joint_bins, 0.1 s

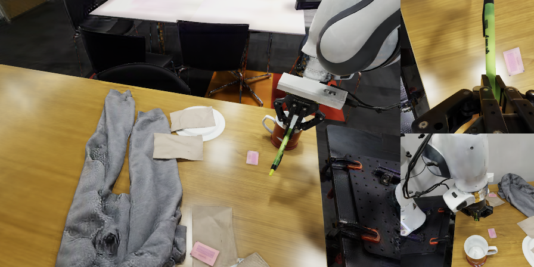R joints -23 -8 6 -162 31 152 60, 355 -87 133, 9 22 -97, 96 -27 3, 11. Camera 475 416 605, 17 -68 -72, -97 -24 0

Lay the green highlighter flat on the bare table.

131 137 129 131 152 128 110 0
